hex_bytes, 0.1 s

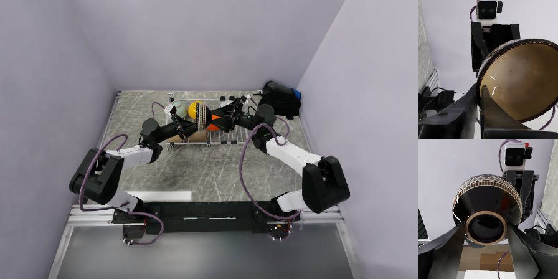R 33 555 435, -92 -5 39, -5 100 0, 56. L -36 605 424, 89 -10 43, -12 -99 2, 8. Camera 855, 2 86 51, 100 -2 0

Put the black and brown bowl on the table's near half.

84B80C7A67F682E7EB1FD7FB8057FE7FD7F27F8FFD
